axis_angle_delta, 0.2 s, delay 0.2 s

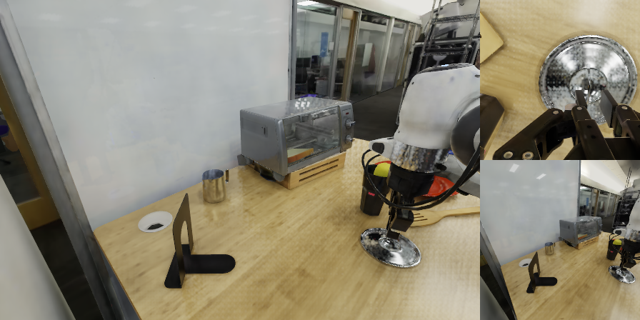R 412 40 50, 1 -2 -100, -38 92 -2, 23. Camera 306 563 419, 71 -57 -41, -63 -77 -3

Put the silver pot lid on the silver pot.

position: 0.0 0.0 -2.4; rotation: 0.71 0.40 0.58 1.1; gripper: 2.3
